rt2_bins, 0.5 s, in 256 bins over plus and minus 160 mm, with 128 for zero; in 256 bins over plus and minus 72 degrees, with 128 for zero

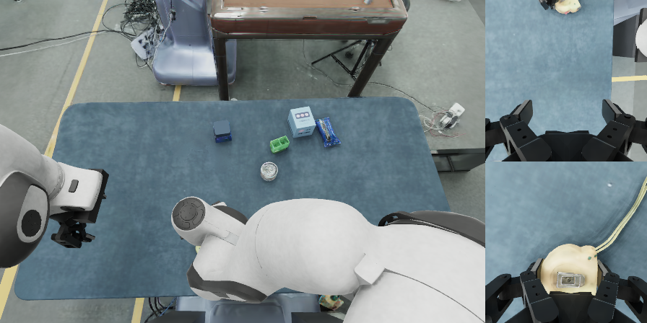R 312 137 24, 0 0 -100, -87 -49 0, 61. L 317 354 296, -5 1 -100, -100 2 5, 85. Camera 193 28 871, 41 0 -91, 1 -100 0

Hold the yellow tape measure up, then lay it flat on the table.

0 133 126 217 128 129 125 193 128 128 128 128 128 128 0
